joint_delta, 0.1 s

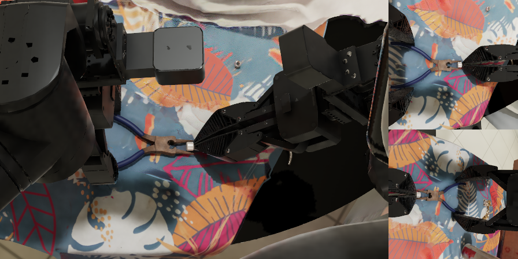R joints 1 -4 11 -104 44 15 88, 350 -23 13, 1 67 -74, 100 -2 0, 0. L joints -18 30 -43 -111 -40 44 -83, 357 80 4, -4 -34 -94, -100 10 0, 76. Camera 1 200 852, 39 -23 -89, -9 -97 21

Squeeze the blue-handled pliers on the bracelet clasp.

L499503502496501501497491
